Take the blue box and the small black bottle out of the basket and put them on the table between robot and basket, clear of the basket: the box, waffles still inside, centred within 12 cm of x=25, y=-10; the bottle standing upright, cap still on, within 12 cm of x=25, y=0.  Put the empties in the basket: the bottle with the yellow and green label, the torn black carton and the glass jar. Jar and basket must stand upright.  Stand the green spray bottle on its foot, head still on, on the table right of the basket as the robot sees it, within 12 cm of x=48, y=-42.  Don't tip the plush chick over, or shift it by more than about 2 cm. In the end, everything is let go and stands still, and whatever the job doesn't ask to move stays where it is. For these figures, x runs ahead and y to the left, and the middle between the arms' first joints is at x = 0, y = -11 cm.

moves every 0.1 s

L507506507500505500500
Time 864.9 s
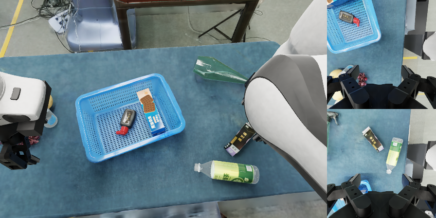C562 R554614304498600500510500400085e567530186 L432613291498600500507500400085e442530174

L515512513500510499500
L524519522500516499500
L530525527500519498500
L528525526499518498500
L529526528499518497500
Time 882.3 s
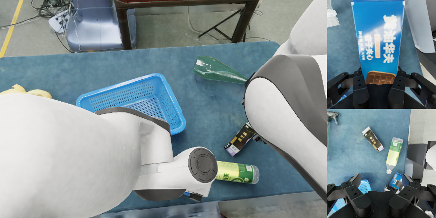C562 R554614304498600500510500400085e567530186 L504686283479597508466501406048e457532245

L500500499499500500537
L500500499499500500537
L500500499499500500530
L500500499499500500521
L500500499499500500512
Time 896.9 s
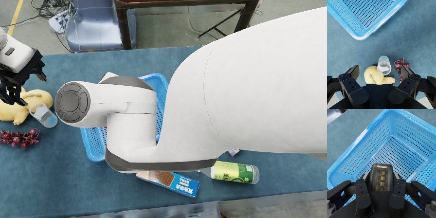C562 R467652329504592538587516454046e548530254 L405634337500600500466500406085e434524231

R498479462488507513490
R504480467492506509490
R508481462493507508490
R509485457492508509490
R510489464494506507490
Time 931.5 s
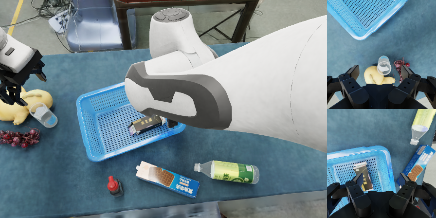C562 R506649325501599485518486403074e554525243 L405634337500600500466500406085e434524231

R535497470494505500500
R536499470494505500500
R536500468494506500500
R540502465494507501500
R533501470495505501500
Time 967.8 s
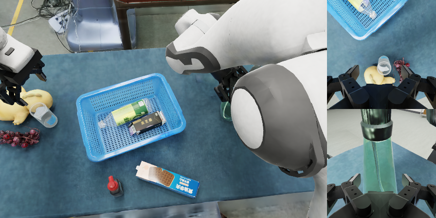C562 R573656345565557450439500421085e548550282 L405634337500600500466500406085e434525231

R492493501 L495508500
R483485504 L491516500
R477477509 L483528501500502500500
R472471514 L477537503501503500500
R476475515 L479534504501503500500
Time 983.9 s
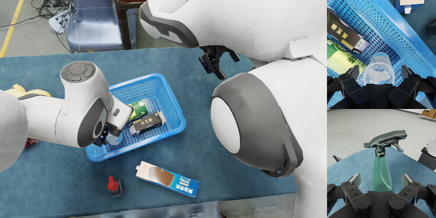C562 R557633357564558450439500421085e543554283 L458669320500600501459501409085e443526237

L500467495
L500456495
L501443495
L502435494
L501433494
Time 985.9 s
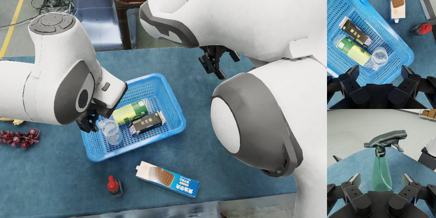C562 R557633357564558450439500421085e543554283 L458640320500600500459500409085e443522216

hold
hold
hold
hold
hold
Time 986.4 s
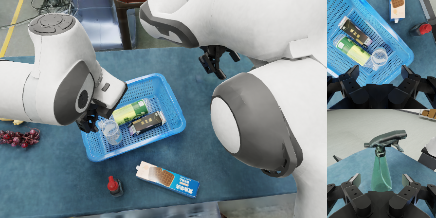C562 R557633357564558450439500421085e543554283 L458640319500600500459500409085e443522215

hold
hold
hold
hold
hold
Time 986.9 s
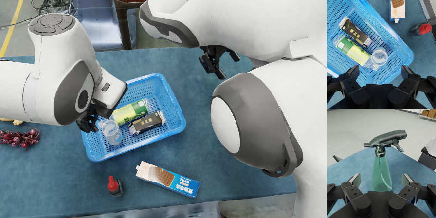C562 R557633357564558450439500421085e543554283 L458640319500600500459500409085e443522215

hold
hold
hold
hold
hold
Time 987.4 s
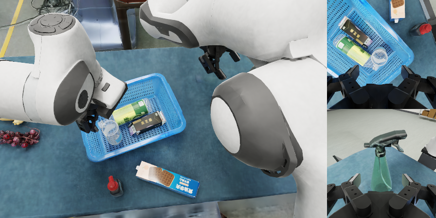C562 R557633357564558450439500421085e543554283 L458640319500600500459500409085e443522215

done
